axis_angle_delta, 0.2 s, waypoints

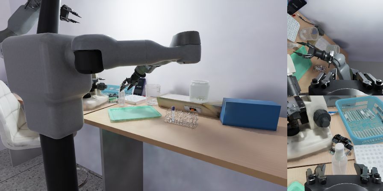R 496 1 110, 13 71 -69, 98 -18 -1, 67. L 369 231 541, 32 -86 -41, 8 -40 91, 32. Camera -453 -680 336, 85 48 -22, 49 -87 0

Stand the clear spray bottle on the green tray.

right position: 0.3 1.3 -1.1; rotation: -0.73 -0.55 0.40 0.3; gripper: 6.8
left position: 0.0 0.0 0.0; rotation: -0.52 -0.02 0.85 0.1; gripper: 3.2
